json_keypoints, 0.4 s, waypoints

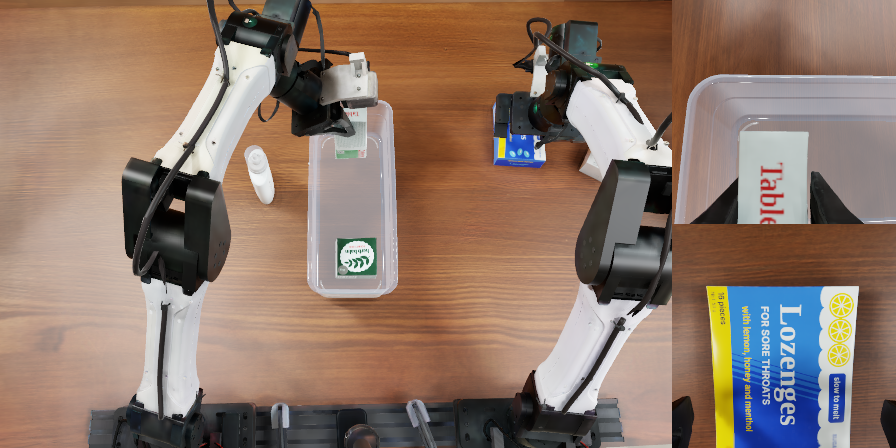R 468 -301 56, 28 -3 -96, -9 -100 0, 94. L 440 4 134, -5 -61 -79, -100 2 4, 28. Camera 31 27 911, 30 0 -95, -2 -100 0
{"right": {"points": [434.6, -297.1, 171.5, 473.6, -243.8, 56.3, 463.1, -357.2, 56.6]}, "left": {"points": [446.0, 77.0, 228.8, 416.5, 4.3, 134.9, 464.3, 3.2, 132.9]}}

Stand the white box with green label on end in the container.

{"right": {"points": [428.7, -295.5, 144.7, 463.5, -241.4, 28.4, 453.3, -355.2, 28.5]}, "left": {"points": [448.6, 74.6, 213.1, 422.9, 2.1, 118.5, 465.9, 1.2, 117.3]}}
